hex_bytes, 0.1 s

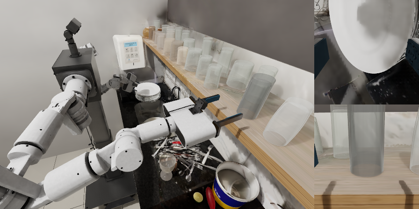R 215 277 359, 94 -11 32, 32 0 -95, 93. L -191 710 1237, 38 66 65, -34 75 -56, 70. Camera 1083, 0 60 80, 100 0 0

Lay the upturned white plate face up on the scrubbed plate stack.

8008008008008008000007FA80880D7F87F7806002
